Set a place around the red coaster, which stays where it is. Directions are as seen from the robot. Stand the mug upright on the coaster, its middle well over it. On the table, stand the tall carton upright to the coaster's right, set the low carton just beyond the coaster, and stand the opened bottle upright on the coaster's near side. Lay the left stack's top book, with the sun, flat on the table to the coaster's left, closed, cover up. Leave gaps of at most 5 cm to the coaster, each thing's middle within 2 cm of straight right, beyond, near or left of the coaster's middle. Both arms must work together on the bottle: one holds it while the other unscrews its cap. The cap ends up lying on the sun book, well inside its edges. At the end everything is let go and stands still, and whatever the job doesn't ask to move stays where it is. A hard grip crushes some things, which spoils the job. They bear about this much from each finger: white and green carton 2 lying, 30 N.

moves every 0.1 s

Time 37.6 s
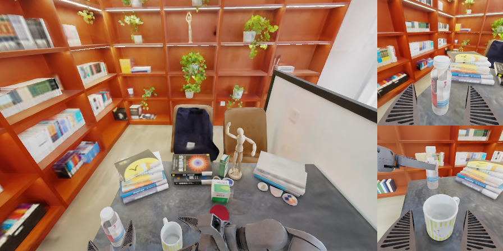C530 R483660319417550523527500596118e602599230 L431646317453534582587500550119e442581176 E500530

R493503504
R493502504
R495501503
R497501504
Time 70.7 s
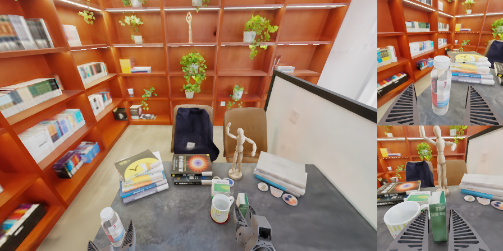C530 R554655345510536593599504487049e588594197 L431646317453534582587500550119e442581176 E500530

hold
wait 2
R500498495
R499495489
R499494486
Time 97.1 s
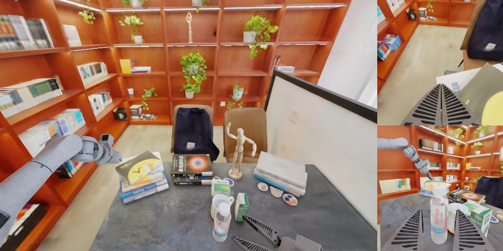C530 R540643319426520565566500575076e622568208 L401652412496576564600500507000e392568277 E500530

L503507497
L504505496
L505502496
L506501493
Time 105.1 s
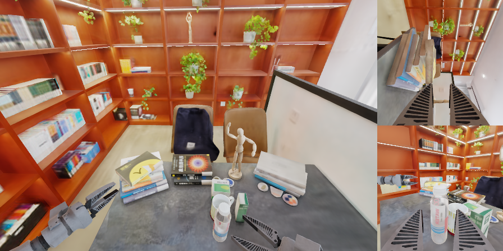C530 R540643319426520565566500575076e622568208 L417645361558500582500400500039e393586242 E500530

L506508507
L506508511501499501500
L505507512
L504506509
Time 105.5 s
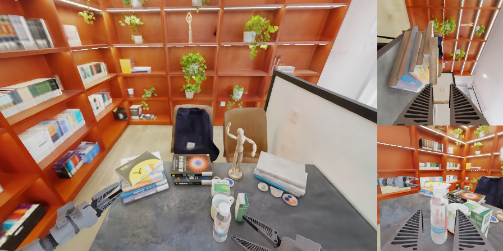C530 R540643319426520565566500575076e622568208 L419648364558500582500400500039e395587246 E500530

L503506510
L505507511
L505507512
L505507512
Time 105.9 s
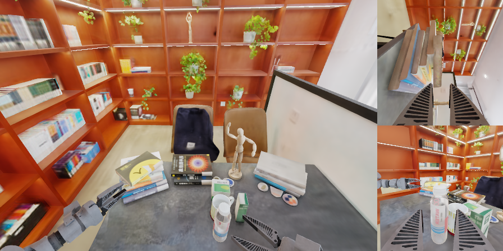C530 R540643319426520565566500575076e622568208 L422652368558500582500400500039e396588251 E500530

L503505511
L504503512
L506503512
L506503512
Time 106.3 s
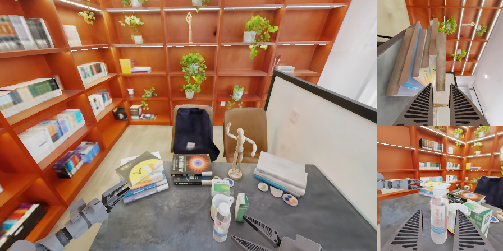C530 R540643319426520565566500575076e622568208 L425654372558500582500400500039e398588257 E500530

L506501513
L507499514
L508500514
L505500509
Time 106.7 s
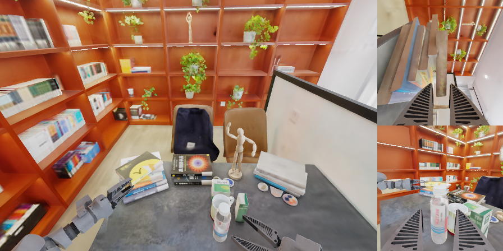C530 R540643319426520565566500575076e622568208 L428654376558500582500400500039e400589260 E500530

L502500506
L501500505
L501501504500499501461
L500501502500499501461
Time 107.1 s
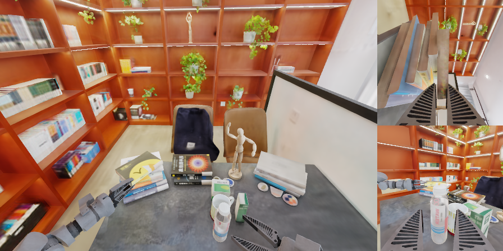C530 R540643319426520565566500575076e622568208 L429654378557500582500400500024e400589261 E500530

L498499500501500500477e499499501
L498499501501500500477e499497504
L498498503500499500477
L498494502
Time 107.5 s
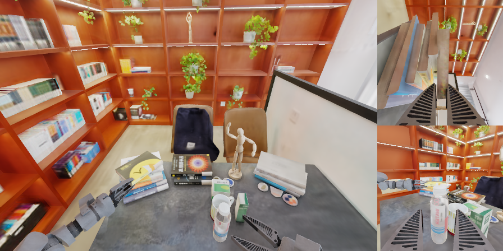C530 R540643319426520565566500575076e622568208 L429654378557500582500400500024e400589261 E500530

L498490500
L502489499
L503489498
L507489497
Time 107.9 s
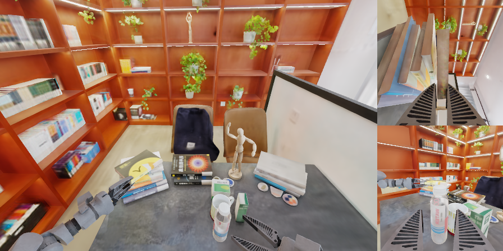C530 R540643319426520565566500575076e622568208 L429651378557501582502400500024e400591254 E500530

L510488497e499503483
L512488496e500503483
L509490496
L509487498
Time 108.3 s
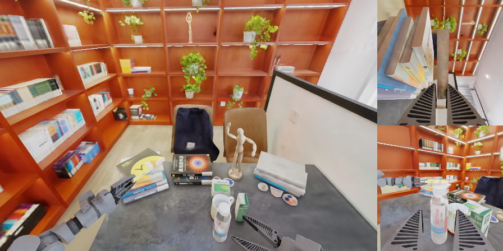C530 R540643319426520565566500575076e622568208 L433647377557501582502400500024e400592246 E500530

L510488497
L511488497
L511488497
L511486497
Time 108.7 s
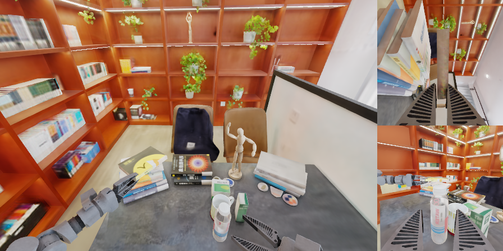C530 R540643319426520565566500575076e622568208 L437643376557501582502400501024e401594240 E500530

L511487497
L511487497
L510487497
L506491499
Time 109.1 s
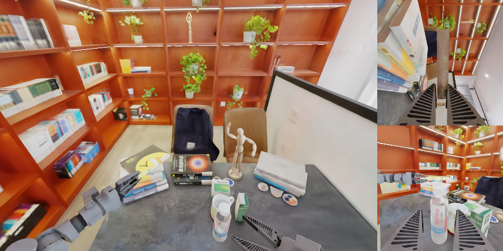C530 R540643319426520565566500575076e622568208 L441639375557501582502400501024e403595235 E500530

L502495500
L500497501
L500496501
L500496501
L500497501
L500497501
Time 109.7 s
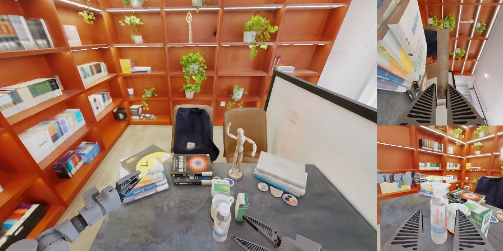C530 R540643319426520565566500575076e622568208 L441638375557501582501400500024e403595235 E500530

L499498501
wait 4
L501501500e500500500
L504503501501500501490e500500500
L509506502501499502490e500500499
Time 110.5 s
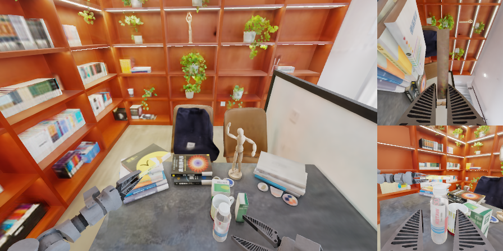C530 R540643319426520565566500575076e622568208 L442638375557500582501400499024e403595235 E500530

L512509503501499504490e501500498
L516510503501499505490e501501497
L521512502501499506490e501501496
L524512501502498506490e502501495
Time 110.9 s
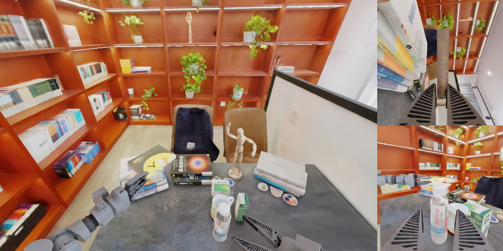C530 R540643319426520565566500575076e622568208 L450642376556502583508400497024e404596234 E500530

L527511499502497505490e502501494
L529510497502497505490e502501494
L531509494503497504490e503501493
L533507490503496503490e503502493
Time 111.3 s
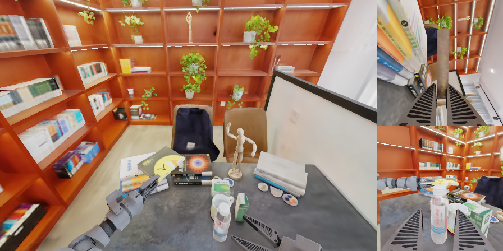C530 R540643319426520565566500575076e622568208 L464646374553501585513401494024e405596232 E500530

L534504486503495502490e503501490
L532502483502495502490e504501489
L530501479501494501490e504501488
L528500475500493499490e504501488
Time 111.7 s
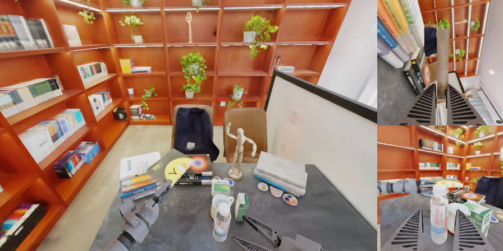C530 R540643319426520565566500575076e622568208 L478646367546500589514401492024e407597228 E500530

L524499471499493498490e504500487
L519498469499492498490e504500486
L516499467498491498490e505500486
L511500466496491498490e504500486
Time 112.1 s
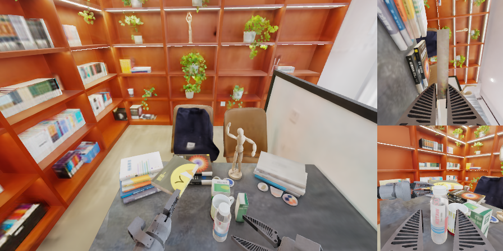C530 R540643319426520565566500575076e622568208 L487646354536501593510401496024e409597223 E500530

L506500465495491497490e503499486
L502500465495491497490e504498486
L499502466495491498490e504498487
L497502467494492498490e503498488
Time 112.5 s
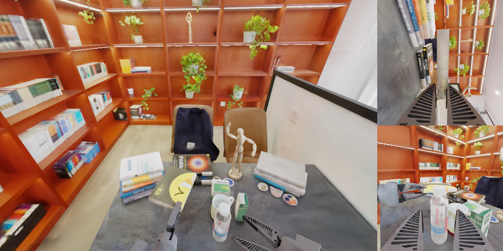C530 R540643319426520565566500575076e622568208 L488646340525507597506400505024e410597218 E500530

L495502470494493499490e502497489
L494502473495493499490e502498490
L495503478496495499490e503499492
L496501484497496500490e501498494
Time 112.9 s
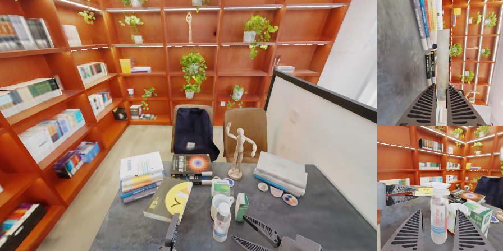C530 R540643319426520565566500575076e622568208 L487648331517513598503401512024e411596214 E500530

L498499490e501499496
L499498496e500499498
L500498498
L500498499
L501498499
L501498499
L501498498
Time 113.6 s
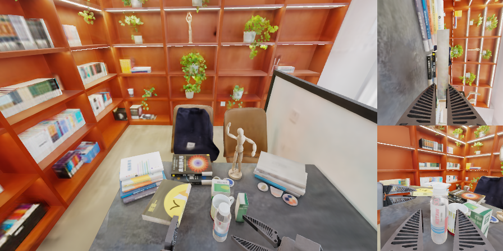C530 R540643319426520565566500575076e622568208 L486648328515514598503401514024e411596214 E500530

L501498499
hold
L501506501499498499490e506505503
L507522505497493498490e525519514
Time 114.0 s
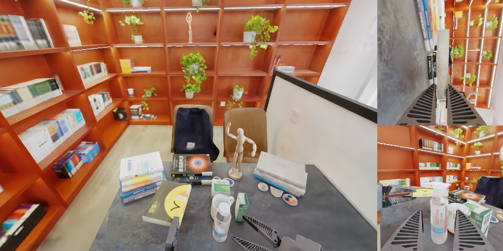C530 R540643319426520565566500575076e622568208 L487651327513516598502401516024e415598215 E500530

L518534510496489499490e546532529
L532528516498489501490e558534542
L538512519501493503490e556526545
L529499518502496503490e539515534
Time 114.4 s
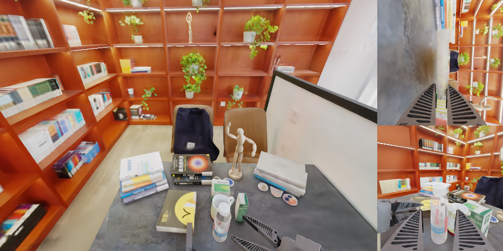C530 R540643319426520565566500575076e622568208 L500662330502520598502402520024e433609228 E500530

L511495513502498501490e517506517
L502497506
hold
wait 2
L505502503
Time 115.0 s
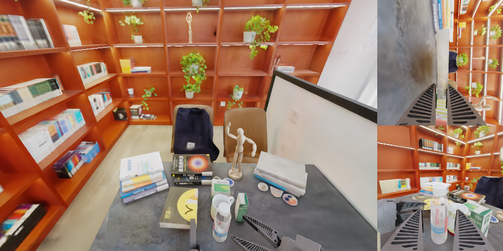C530 R540643319426520565566500575076e622568208 L501661332501519598502402519024e437610231 E500530

L510503505
L514504505
L515504505e517501493
L512503504e513500489
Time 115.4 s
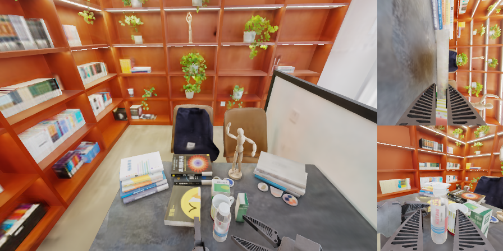C530 R540643319426520565566500575076e622568208 L506662335500518598502402518024e442611232 E500530

L513505501
L514506503
L514503506
L513503507e516500497
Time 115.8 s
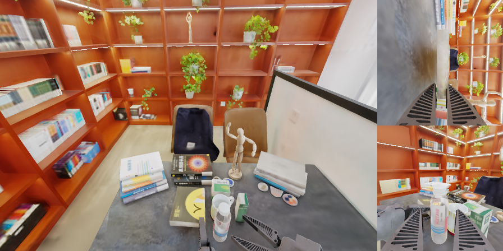C530 R540643319426520565566500575076e622568208 L511664336500519598502402519024e447611231 E500530

L510503506e513499494
L509505500
L506505500
L503504501
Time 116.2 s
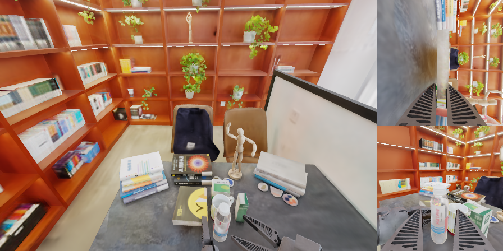C530 R540643319426520565566500575076e622568208 L513666337500519598502402519024e451611230 E500530

L501505501
L500504501
L501503501e503499494
L501502501500500499514e502499494
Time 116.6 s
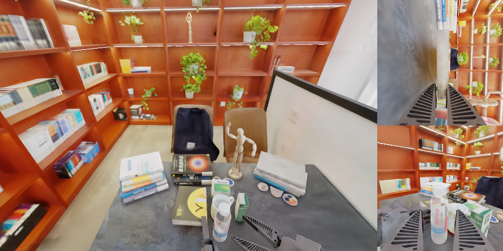C530 R540643319426520565566500575076e622568208 L513667338500518598502402518024e452610229 E500530

L503502497499501499514
L501502499500500500513
L501502499
L501503499
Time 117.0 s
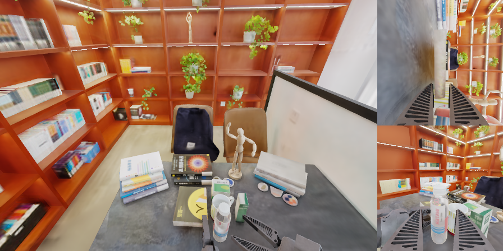C530 R540643319426520565566500575076e622568208 L514666337500518598502402518036e453610229 E500530

L500502499
L500502499
L499504497
L499506495
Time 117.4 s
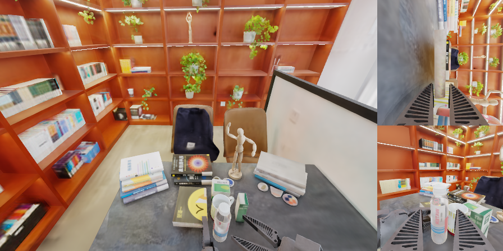C530 R540643319426520565566500575076e622568208 L514667337500518598502402518036e453610228 E500530

L501506493
L502504492
L503502489
L503501487
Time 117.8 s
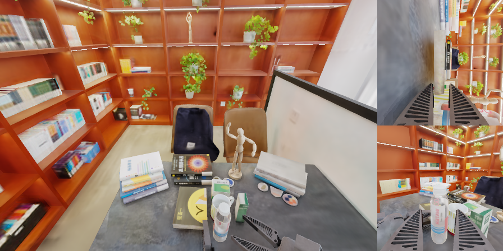C530 R540643319426520565566500575076e622568208 L514669333500518598502402518037e454610226 E500530

L503501486
L503500487
L503500488
L503500491
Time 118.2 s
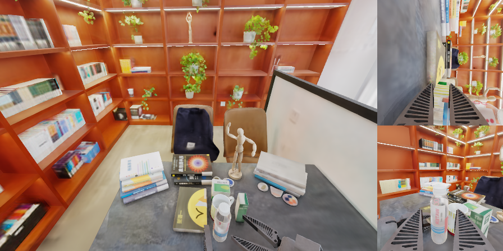C530 R540643319426520565566500575076e622568208 L515669329500518598501402518037e454609224 E500530

L502500492
L501498491e500498489
L501498491e500497488
L501497489
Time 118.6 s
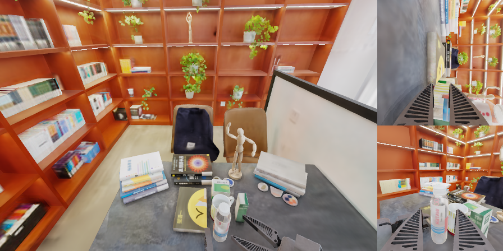C530 R540643319426520565566500575076e622568208 L516668326500518598501402518037e455609220 E500530

L501494488
L500494490
L499494489499500500525
Re501499501 L499496493500500500525e496499495
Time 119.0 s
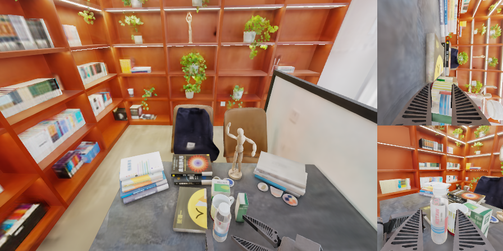C530 R540643319426520565566500575076e622568208 L516665322500519598501402519053e454608217 E500530

L499496491500500501514
L500498493
R501498501 L500499497
hold
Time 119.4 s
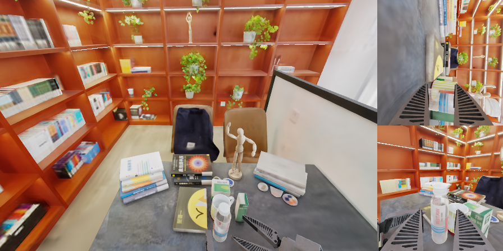C530 R540643319426520564566500575076e622568208 L516665320500519598501402519061e454608216 E500530

hold
hold
hold
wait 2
L499497502501501500500e495500500
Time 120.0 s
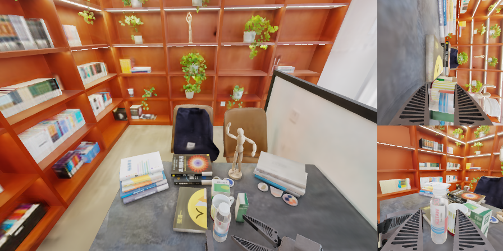C530 R540643319426520565566500575076e622568208 L516664320500519598502402519061e452608217 E500530

L496489510505504501500e485502503
L494479519510509503500e473503508
L492470526514513506500e461502512
L493461528517516508500e453500517
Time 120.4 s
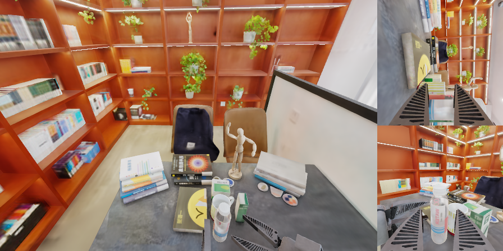C530 R540643319426520565566500575076e623568208 L514654328514503599509400502061e441608220 E500530

L498454526518519511500e446496521
L502451520519522514500e441491524
L507452511520524516500e440484527
L511457501519524518500e442479529
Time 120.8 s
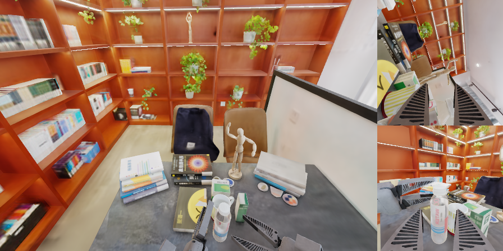C530 R540643319426520565566500575076e623568208 L517633334545483587524408469061e419604229 E500530

L513465492518524519500e446473529
L512474486516522520500e451470527
L510485483514520520500e458469524
L507492484511516517500e467471520
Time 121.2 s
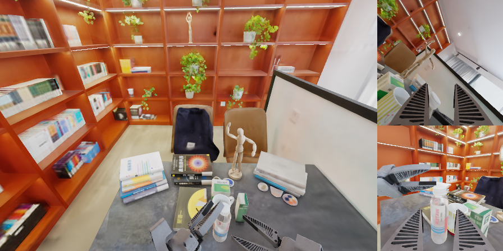C530 R540643319426520565566500575076e623568208 L522623328574482565533426442061e401593239 E500530

L504498487508512513500e477477515
L502499491505507508500e486485509
L500500497502503504500e494493503
hold
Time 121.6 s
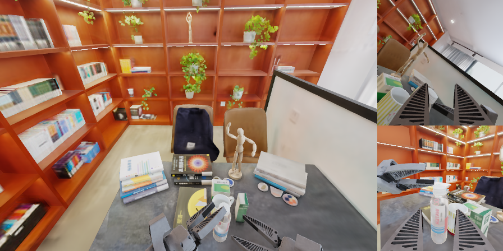C530 R540643319426520565566500575076e623568208 L523623325581486557535433434061e395588243 E500530

hold
hold
hold
L504497499502502501500e500500503
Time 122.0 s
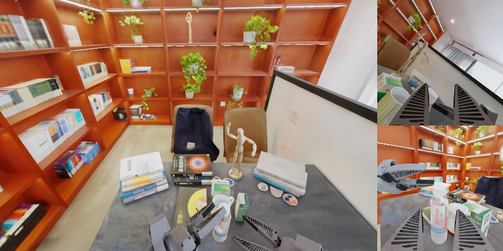C530 R540643319426520565566500575076e623568208 L523623325581486557535434434061e395587244 E500530

L515488497508508502500e501500512
L526479494515516504500e502500524
L532478492521522507500e503498535
L532482492525526510500e504494544
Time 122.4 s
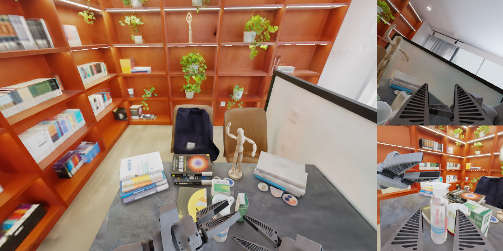C530 R540643319426520565566500575076e623568208 L534616319594483530519454413061e396586253 E500530

L525491494526527514500e505489550
L514502499526527518500e504483552
L500511507524526521500e505478552
L488514520520522522500e505474549
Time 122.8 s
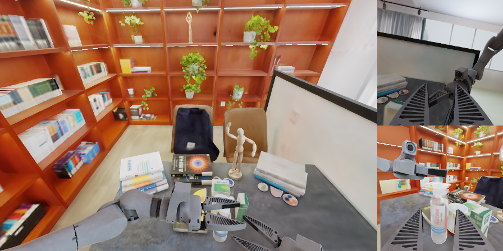C530 R540643319426520565566500575076e623568208 L538620317599506488489488401061e398580272 E500530

L479512530517517521500e505473543
L476507532514513518500e504474535
L479502529510508514500e503478526
L487499520505504509500e502485515
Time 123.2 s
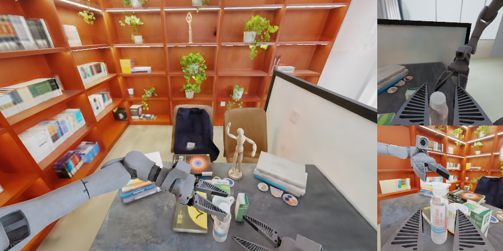C530 R540643319426520565566500575076e623568208 L529623328591532475474500403061e399571285 E500530

L495499508502502504500e501494507
L499499502
hold
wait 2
R497503502500501500500 L502506499
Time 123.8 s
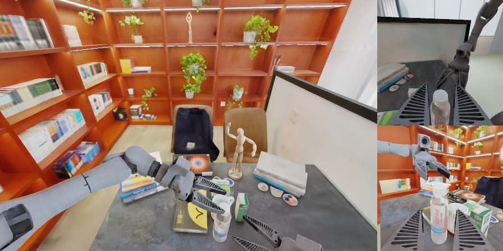C530 R540643319427520565566500575076e622569208 L528624329590535475473501404061e400570287 E500530

R494505505500502501500 L504512499
R491507506501503501500 L506514498
R492506508501503501500 L506513498
R493507508501504501500 L506513498e504500505
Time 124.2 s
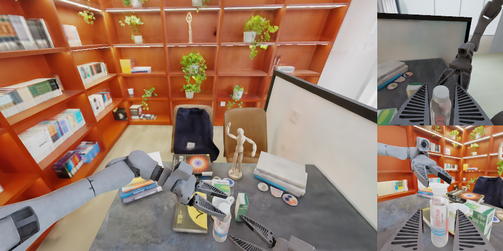C530 R537645321429518568569500572076e619573206 L530630328590535474473500404061e402572288 E500530

R492507508501503501500 L507513498e504499506
R494505506501502501500 L504505503
R493505508 L503502501
R490506509 L502502500
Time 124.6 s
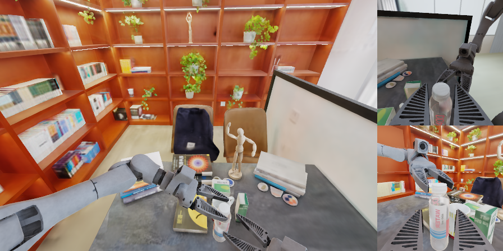C530 R535647323430517570571501570076e615578205 L532633328590535475473500404061e403572289 E500530

R489506510 L502503499
R489505510 L502502499
R489504511 Le499494504
R489504512 Le499493505
